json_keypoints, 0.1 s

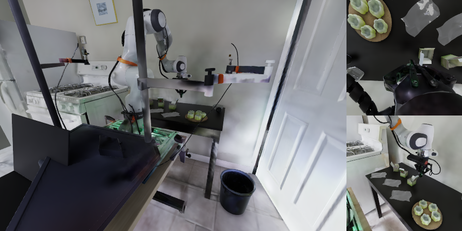R 558 -87 132, 1 -1 -100, -6 100 -1, 0. Camera -618 -512 446, 85 37 -38, 40 -92 0
{"arm": {"points": [556.8, -85.9, 252.2, 558.2, -96.9, 132.3, 557.1, -76.8, 132.1]}}

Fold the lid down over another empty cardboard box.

{"arm": {"points": [555.6, -76.5, 213.8, 556.7, -87.1, 93.8, 555.5, -66.6, 93.7]}}
